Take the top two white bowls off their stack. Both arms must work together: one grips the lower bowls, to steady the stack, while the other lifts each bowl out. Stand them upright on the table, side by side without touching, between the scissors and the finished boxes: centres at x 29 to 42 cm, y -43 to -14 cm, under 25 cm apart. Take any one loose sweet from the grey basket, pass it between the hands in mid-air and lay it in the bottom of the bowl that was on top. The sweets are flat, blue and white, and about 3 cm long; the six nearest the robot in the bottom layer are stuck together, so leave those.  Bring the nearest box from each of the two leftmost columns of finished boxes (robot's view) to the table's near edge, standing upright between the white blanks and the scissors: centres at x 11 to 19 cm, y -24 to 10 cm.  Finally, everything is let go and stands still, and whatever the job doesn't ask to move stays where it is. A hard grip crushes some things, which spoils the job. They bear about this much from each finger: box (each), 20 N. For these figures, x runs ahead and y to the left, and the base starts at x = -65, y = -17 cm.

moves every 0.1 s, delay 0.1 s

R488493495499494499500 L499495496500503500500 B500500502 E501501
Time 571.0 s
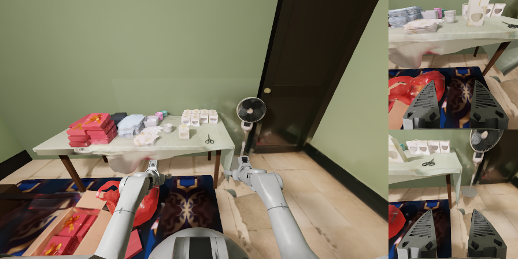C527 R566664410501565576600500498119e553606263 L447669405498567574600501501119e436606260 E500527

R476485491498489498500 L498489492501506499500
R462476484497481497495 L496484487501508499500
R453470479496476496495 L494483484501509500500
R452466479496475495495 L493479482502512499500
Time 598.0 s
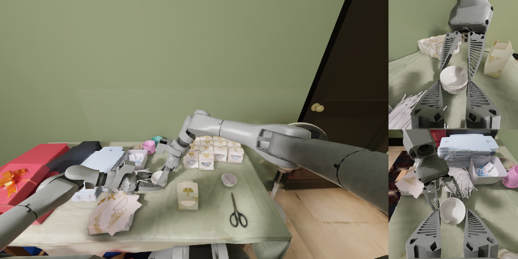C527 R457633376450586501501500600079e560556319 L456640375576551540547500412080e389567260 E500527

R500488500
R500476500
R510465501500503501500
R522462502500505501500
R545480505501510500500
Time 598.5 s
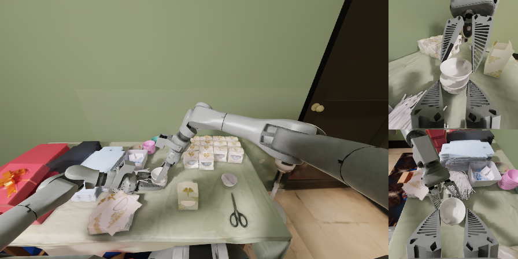C527 R459624375449586501503500600079e564554320 L456640375576551540547500412080e389567260 E500527

R562496506501514500500
R572509502499516499500 L500500500500500500518
R574511501499517499500 L500500500500500500518e497494502
R573511500499516499500 L500500500500500500511e497494502
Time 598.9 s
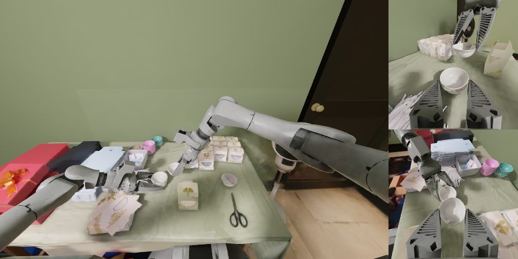C527 R482620378450586512522499598079e582558316 L456640375576551540547500412091e389566260 E500527

R573512499499516499500 L498498502
R571513500499516499500 L493491498
R569517498498515499500e542508468 L487484493
R550528497498511500500e533506472 L480478488498500501500
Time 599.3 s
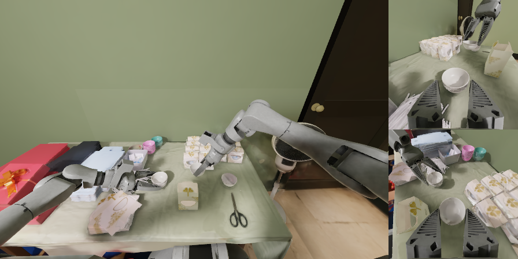C527 R510623379454586522543499590079e599564305 L454637375576551541548501412097e388564260 E500527

R534533502500507500500 L474476486497499502500
R514532500500503500500 L471479493494496506495
R505529500 L472485499490493509495
R500519500 L475489508489492511494
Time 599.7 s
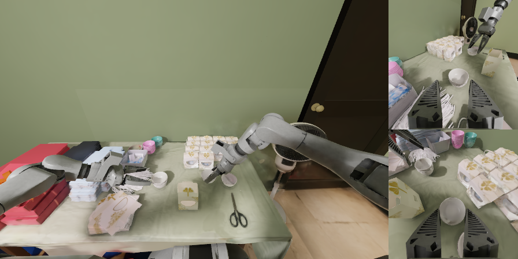C527 R522635379457587525550500586079e607567297 L443627373571557542552499415093e383554256 E500527

R500511501e506496498 L478493512489492512494
R500504502501500500515e507493500 L480491517490492511494
R501498504501500500515 L481488519491492511494
R500498503501500501510 L481486520493492510494e503492524
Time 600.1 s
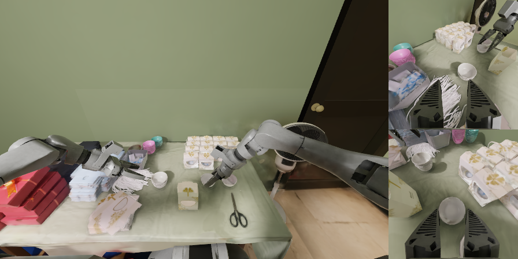C527 R522639378457587525550500586087e608567296 L434626377556573539562494422083e382544262 E500527

R499498502 L480484521494492510494e504495526
L486488517493493509494
Re504493502 L485485520494493509494
R499487499e505487505 L483483521494493509494
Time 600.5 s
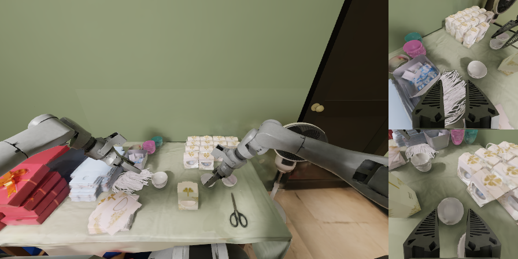C527 R522639378456586525550500586092e608566296 L426624383540585535571495430073e384541273 E500527

R502472506 L481484520493492509494
R501460503 L482483521494491508494
R500453501 L483484521495491508494
R491452505504500505500 L484490518496491506494e512477529
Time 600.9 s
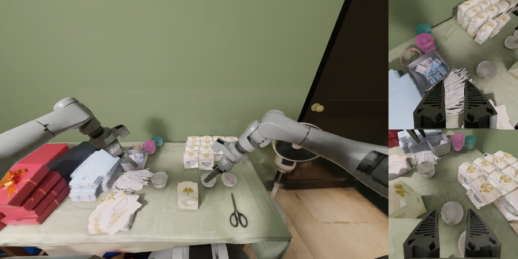C527 R521628378456586525550501586092e610561299 L419621390525593528579497438063e388537287 E500527

R480454508507500510500e514486496 L486493516496491505494e512479525
R471467509509501515495e518496484 L485494514498491504494
R467473514512501518495 L490497511499491502494
R465484510511500519494 L491505505498492502494
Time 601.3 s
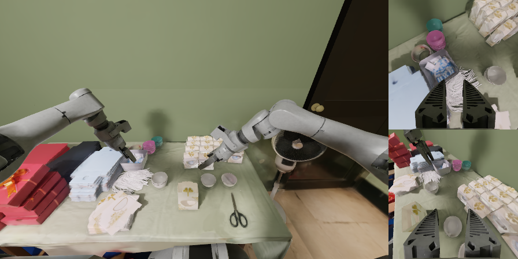C527 R512610382443574535551499586089e614559296 L415619395516595526586499448053e393530296 E500527

R465491508510500519494 L492504503498494502494
R465491509510501519494 L487496507501494502494
R464490509510501519494 L490500504500494501494
R464490509510500519494 L490503501499495501494
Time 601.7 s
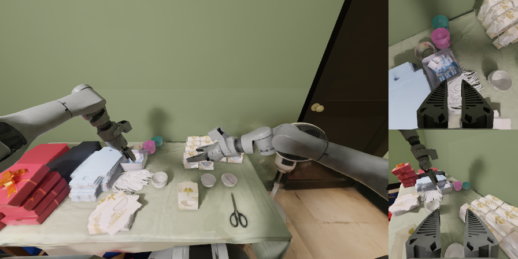C527 R498603387426550545551498586080e616567287 L414621397513596525590500456043e394525300 E500527

R464491509509500519494 L492501502500496501494
R463492507509500519494e473537485 L495503499
R463490507509500519494e466538487 L495503498
R463490506508500520494 L496503497
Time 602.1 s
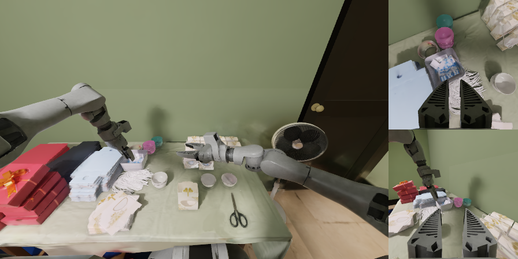C527 R484598392417522551552497586070e608580281 L412621399511596526591500459035e395523301 E500527

R464489507509500519494 L496503497
R465490506508500517494 L496503497
R467489506508500517494 L496503497e500490500
R471490505507499515494 L497501498e500488500
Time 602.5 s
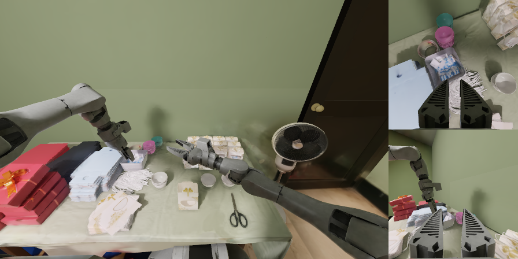C527 R472593396415494552552499585061e591591280 L412623397511596525591500459035e395523301 E500527

R475492504506499512494 L495493505
R485494502504500507494
R493495500501500503494 L499503498
R497497499500500501494 L500503498
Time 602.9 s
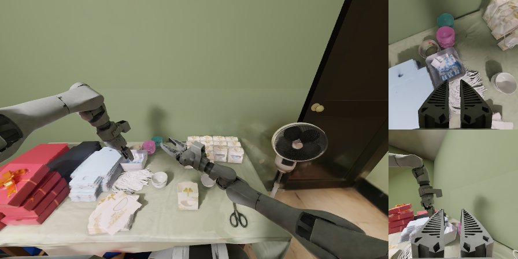C527 R464591398417479551552500585051e576595281 L411622398511596526591501460035e395521301 E500527

R499498499500500500495
hold
hold
hold
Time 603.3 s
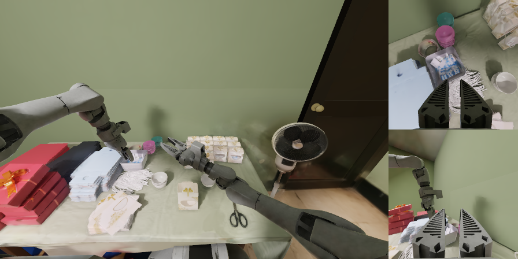C527 R464590397416479551552500585046e576595281 L411622398511596526591500460035e395520301 E500527

hold
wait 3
L498506508499496500500
L496512517499492500500
L498518523499490500500
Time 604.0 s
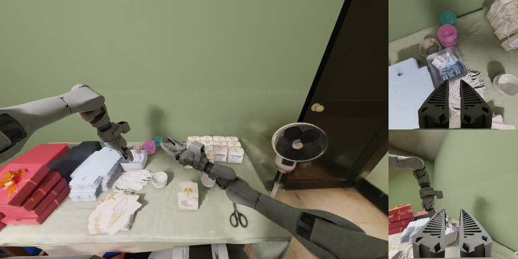C527 R464590397417479551552500585046e576595281 L410624400510596526593501463035e397521303 E500527

L499523524498490499500
L501529518499493500500
L502529513500495500500
L502532503e515507511
